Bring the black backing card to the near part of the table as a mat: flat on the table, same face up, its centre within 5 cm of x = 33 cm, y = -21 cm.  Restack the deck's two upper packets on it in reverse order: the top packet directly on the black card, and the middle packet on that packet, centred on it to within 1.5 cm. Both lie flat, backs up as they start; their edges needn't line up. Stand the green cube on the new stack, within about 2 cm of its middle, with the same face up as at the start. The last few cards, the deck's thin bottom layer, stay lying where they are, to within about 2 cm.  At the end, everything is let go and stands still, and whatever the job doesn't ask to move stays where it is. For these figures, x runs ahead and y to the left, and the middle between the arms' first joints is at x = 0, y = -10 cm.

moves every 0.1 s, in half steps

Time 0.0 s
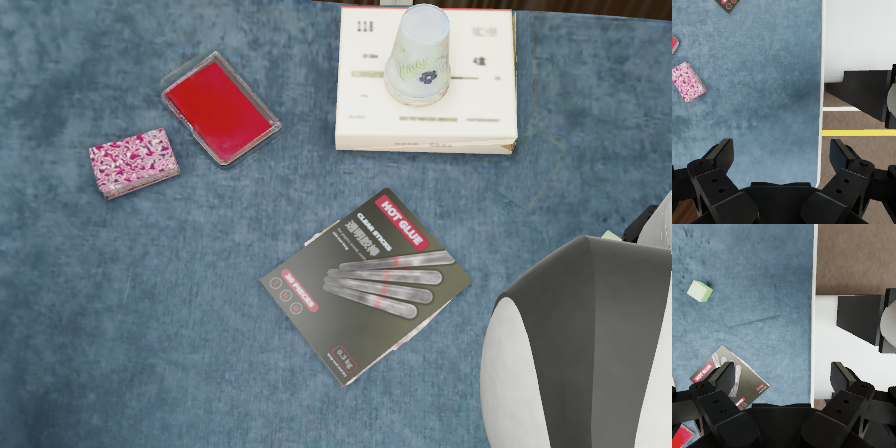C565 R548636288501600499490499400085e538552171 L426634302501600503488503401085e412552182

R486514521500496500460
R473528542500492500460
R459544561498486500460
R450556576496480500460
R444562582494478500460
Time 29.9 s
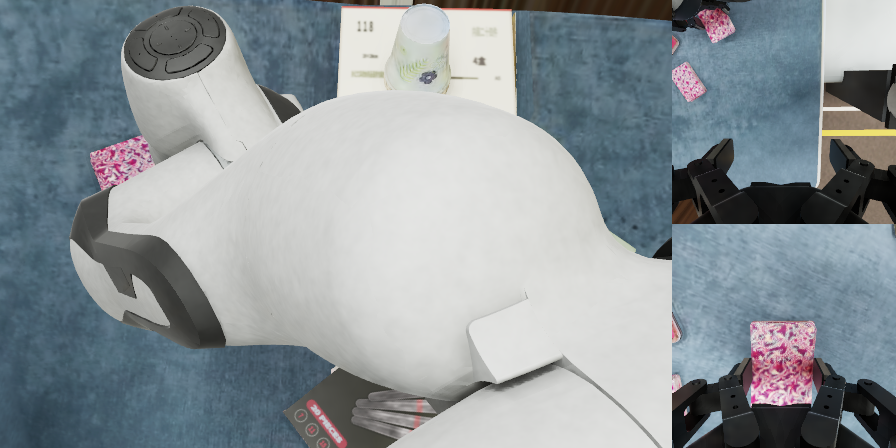C565 R476697335502600500536499407053e522562255 L426634302501600503488503401085e412552182

R548488448
R556490442
R541490457
R543492455
R547492452
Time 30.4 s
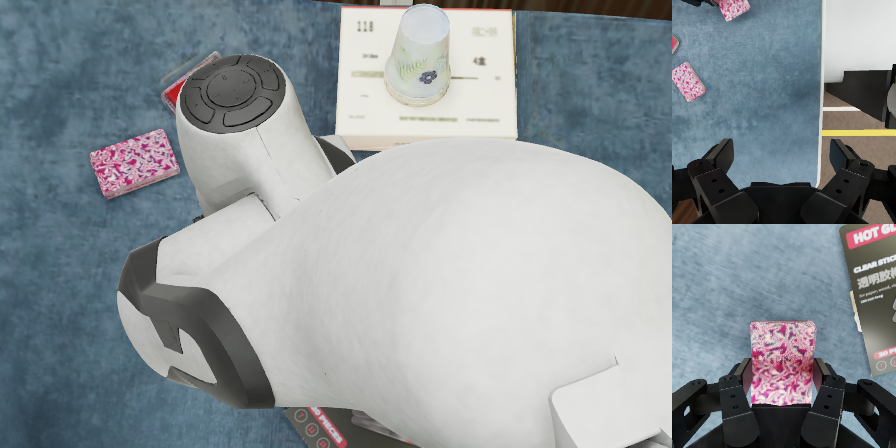C565 R485697325501600499536499407053e525557249 L426634302501600503488503401085e412552182

R554494446
R541494461
R543494459
R545494456
R552498450
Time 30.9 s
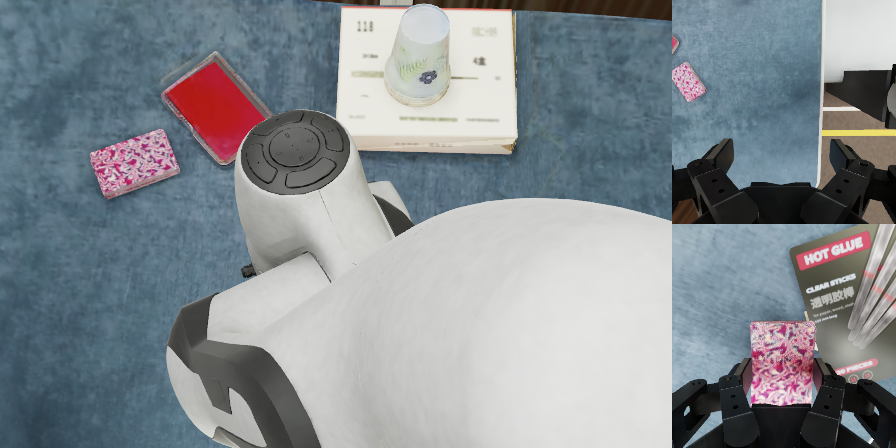C565 R496698314501600499536499407053e529552243 L426634302501600503488503401085e412552182

R539496465
R543498463
R545500460
R555504454
R542500469
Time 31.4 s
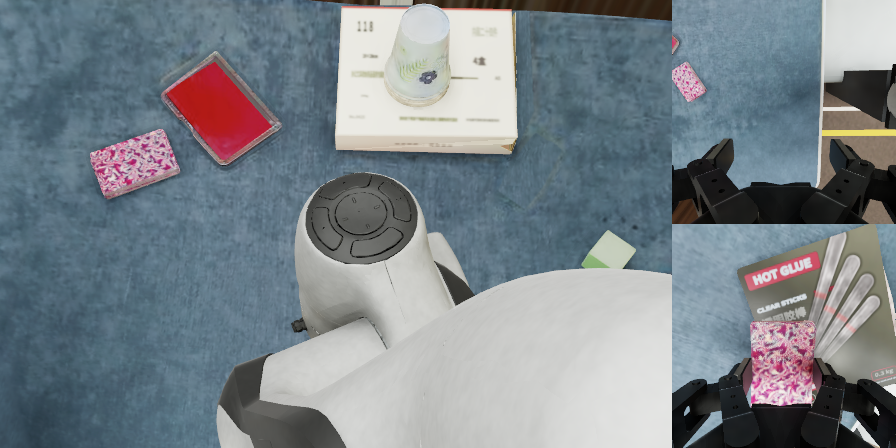C565 R506700303501600499537498407053e532550237 L426634302501600503488503401085e412552182

R542504471
R538506475
R536508477
R535508481
R524504494
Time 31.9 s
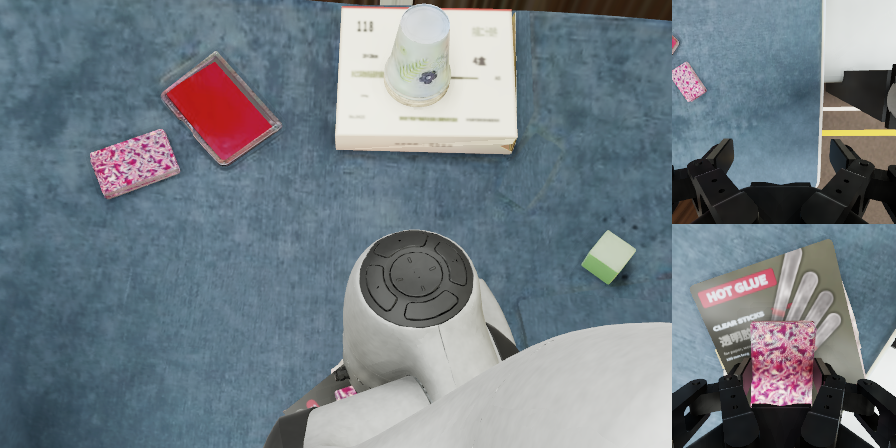C565 R514703295501600499537499407053e534548234 L426634302501600503488503401085e412552182

R516506503
R511510509
R507514512
R507516514
R507518516
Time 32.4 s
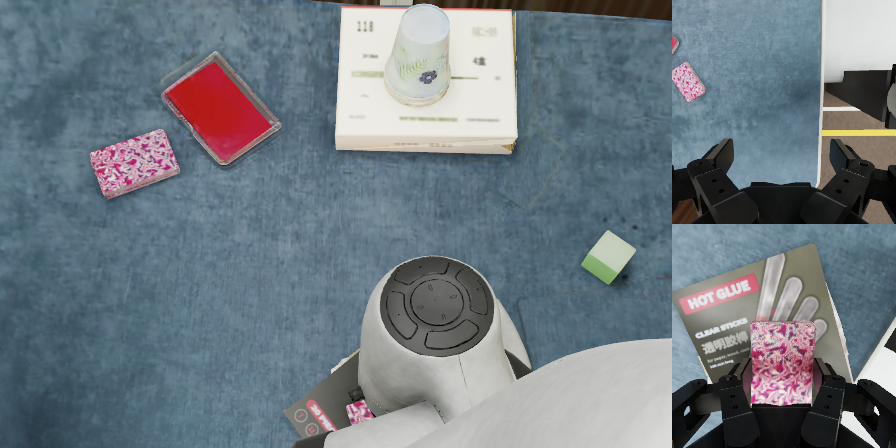C565 R516705292500600499536499407053e534548234 L426634302501600503488503401085e412552182

R505518518
R500522522
R496524526
R494520529
R494518529
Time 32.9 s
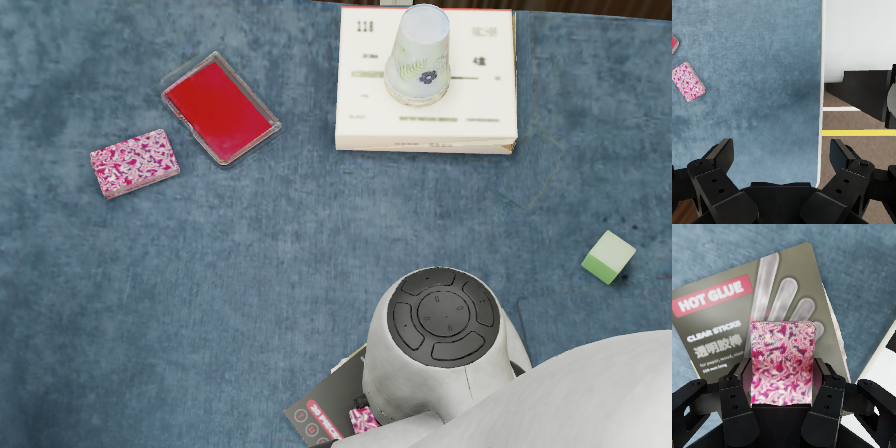C565 R517706291500600500536500407053e534549236 L426634302501600503488503401085e412552182

R494514531500494500490
R494512531500494500490
R494510531500494500490
R494510533500494500490
R494510529
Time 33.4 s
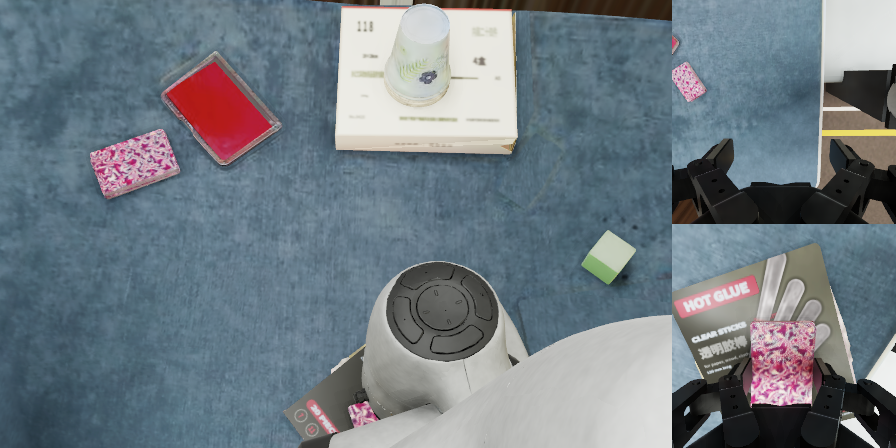C565 R516707293500600500537500407053e534549237 L426634302501600503488503401085e412552182

R495510518
R497506508
hold
R498498496
R500496496
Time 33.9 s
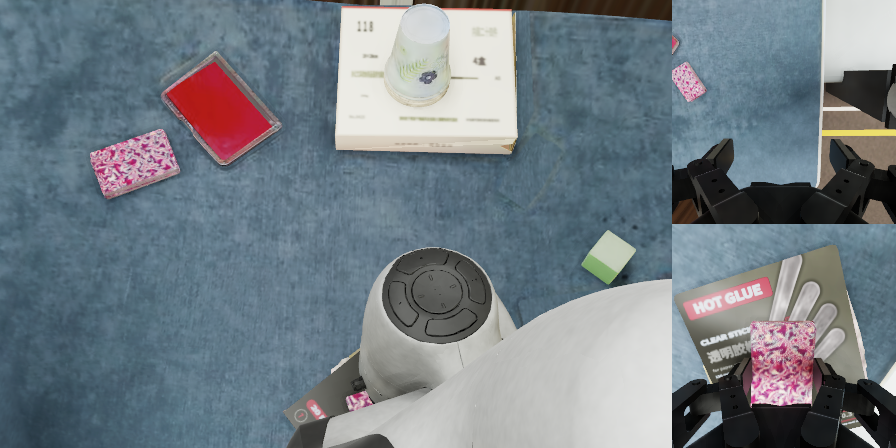C565 R516709296500600500538500408053e534551241 L426634302501600503488503401085e412552182

R500496496500500500518
R502496496500500500518
R502496496500500500518
R502496496500500500512
R502496496
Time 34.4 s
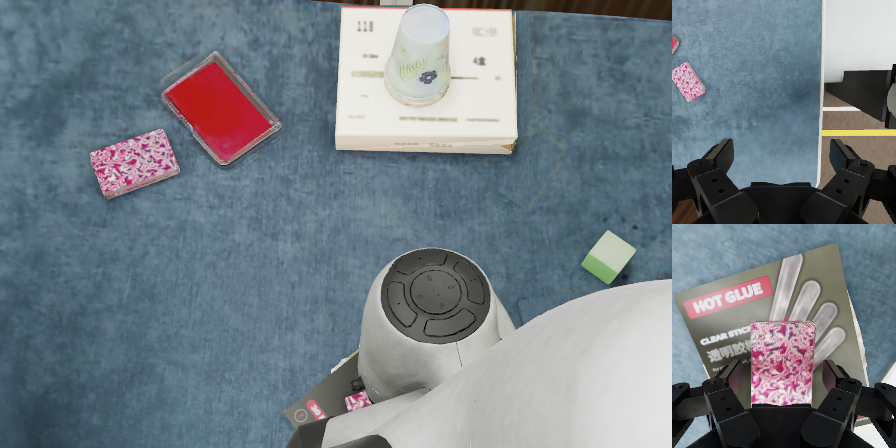C565 R516709296500600500538500408072e534551241 L426634302501600503488503401085e412552182

R502496496
R502496496
R502496496
R502496496
R502496498
R502496498
hold
R485482513500500500513
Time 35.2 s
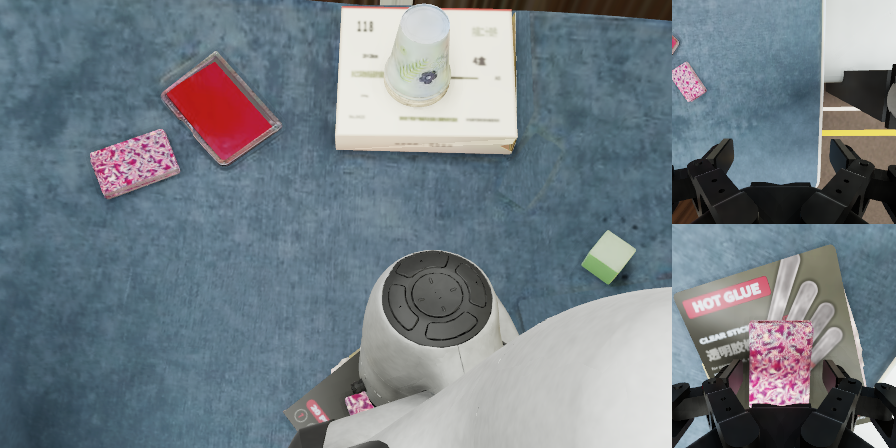C565 R516708295500600500539500408072e534550240 L426634302501600503488503401085e412552182

R470468528500502500513
R449464548500502500510
R433466563
R421474570
R436488553498506500500
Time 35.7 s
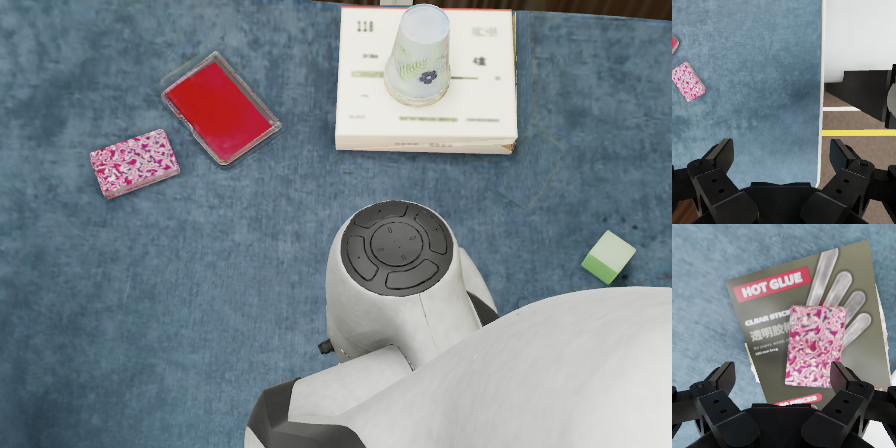C565 R508701303500600502541501409085e533550237 L426634302501600503488503401085e412552182

R436498553496506500500
R432508557496506500500
R425512568494506500500
R436516557496506500500
R434518559496506500500
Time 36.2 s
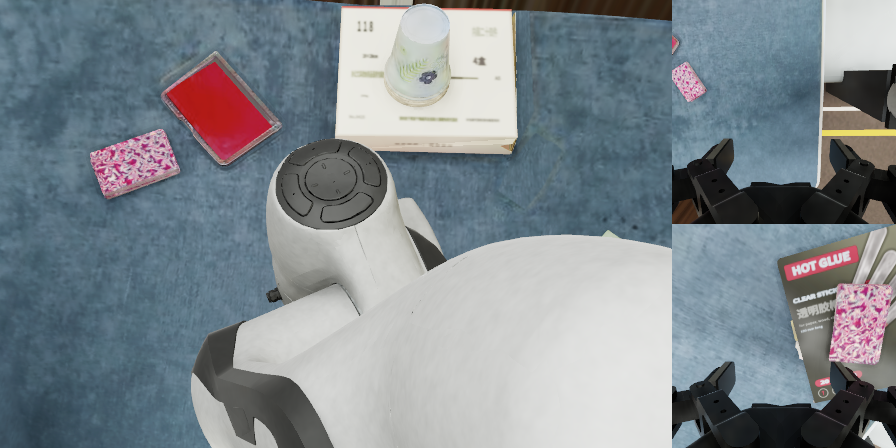C565 R498698313499600502541502409085e530551241 L426634302501600503488503401085e412552182

R431520563496506500500
R423518572496506498500
R436518559496506498500
R434520561496506498500
R433522565496506498500
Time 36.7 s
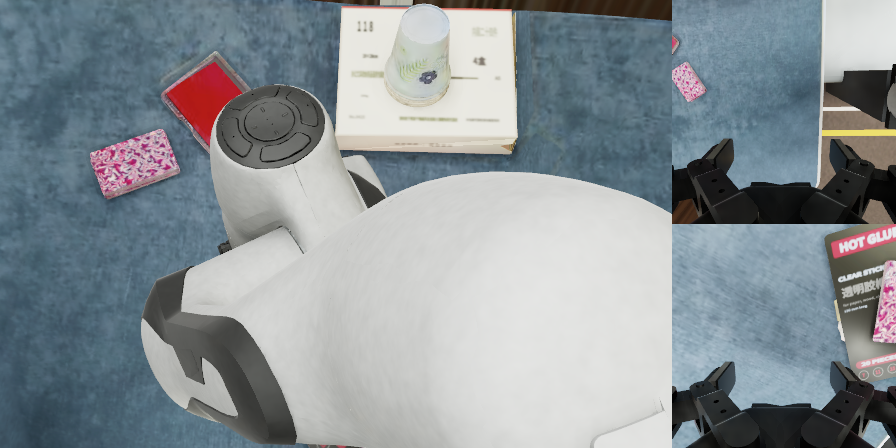C565 R488697322499600501540501408085e527555247 L426634302501600503488503401085e412552182

R425522574496506498500
R438522561498506498500
R435524563498504498500
R433526565498504496500
R423526574498506496500
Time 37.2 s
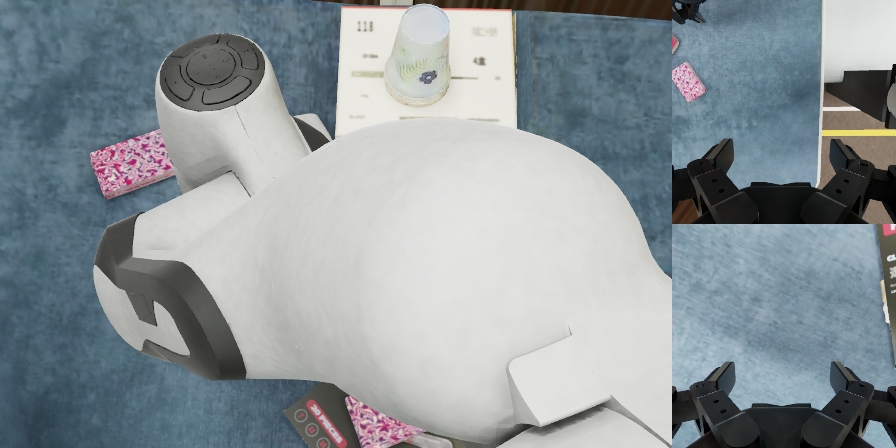C565 R478697332499600501540501408085e523560253 L426634302501600503488503401085e412552182

R438526561498506496500
R435528565498506498500
R435530569498506496500
R428530578498506496500
R441530565498504496500
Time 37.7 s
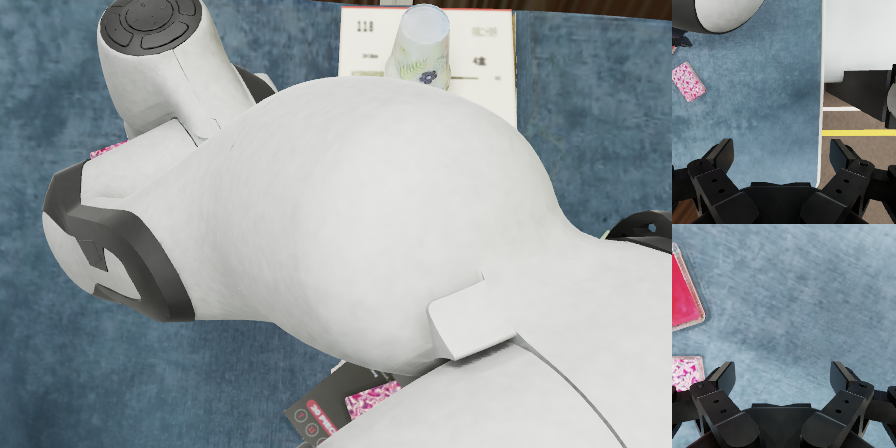C565 R467697342498600500540501408085e518567259 L426634302501600503488503401085e412552182

R437532567
R435534569498506496500
R428534578500506496500
R441534565500506496500
R437538567500506496500
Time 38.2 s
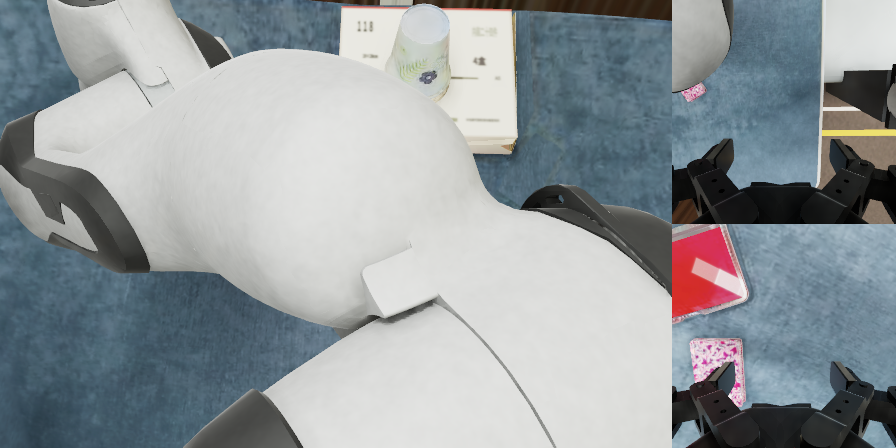C565 R457698351498600500540500408085e513575266 L426634302501600503488503401085e412552182

R437542569500506496500
R435542573500506496500
R445540564500506496500
R452544558502506496500
R460546551502506496500
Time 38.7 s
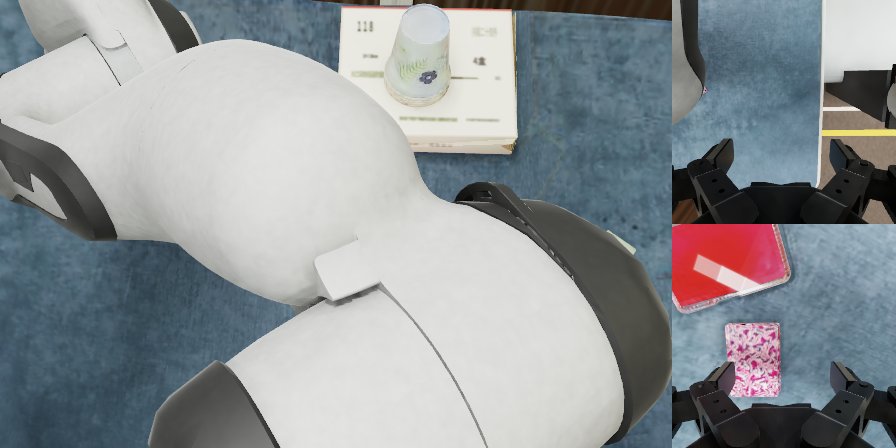C565 R447700360498600499540500408085e509586271 L426634302501600503488503401085e412552182

R465544545502506496500
R469542540500506496500
R473538536502506494500
R476536532502506496500
R484538523502504496500
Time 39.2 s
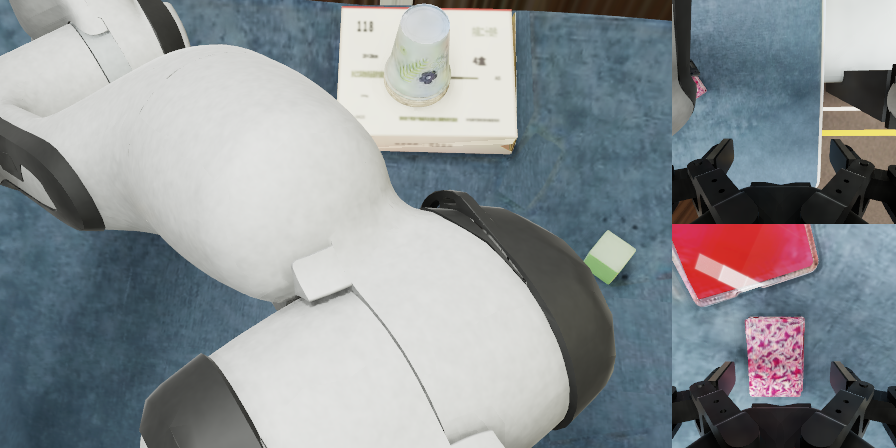C565 R443703364498600499540500408085e506593274 L426634302501600503488503401085e412552182

R489540517502504496500
R493542513502504494500
R495542510502504494500
R495536510502506496500
R495530508502506496500
